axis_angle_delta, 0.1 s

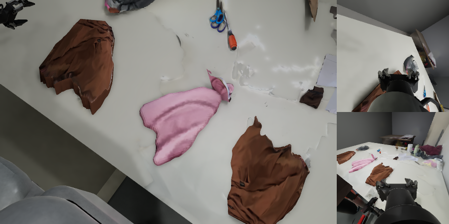R 297 -578 266, 70 39 -60, 48 -87 0, 89. L 466 829 200, 78 13 -61, 61 -35 71, 88. Camera 148 -59 985, 32 21 -92, 56 -83 0

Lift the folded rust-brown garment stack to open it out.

left position: 0.2 -0.6 0.1; rotation: -0.29 0.05 -0.96 0.7; gripper: 8.9
